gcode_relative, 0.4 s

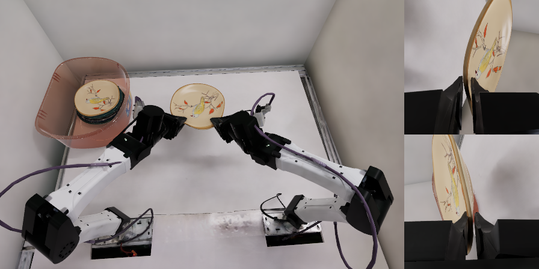R 309 -44 241, 85 27 -45, -36 -32 -87, 7. L 319 74 240, 78 -35 -53, 41 -35 84, 8. Camera -133 32 940, 49 -3 -87, -6 -100 0

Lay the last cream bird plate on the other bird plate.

T1 G91 G1 X-0.3 Y-0.5 Z-1.7 A-0.5 B0.4 C0.0 S45.4
T2 G91 G1 X0.1 Y-0.2 Z1.1 A0.0 B-0.3 C-0.2 S0.0
